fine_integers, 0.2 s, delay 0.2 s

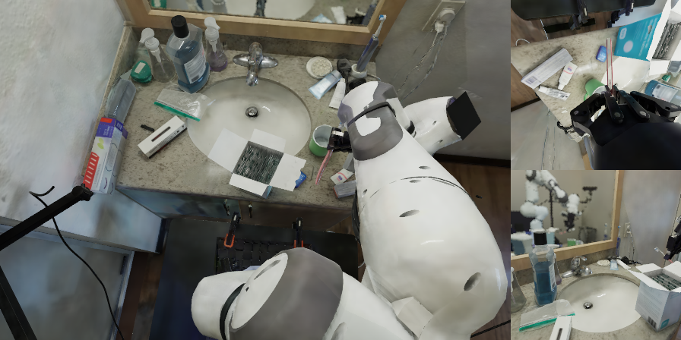R 387 -168 158, 20 37 -91, 16 90 40, 13. Camera 43 26 909, 33 1 -94, 8 -100 1
38652,-16777,15836,2937,29022,5979,1310

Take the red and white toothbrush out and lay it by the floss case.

37246,-17325,11080,7586,29205,5513,255
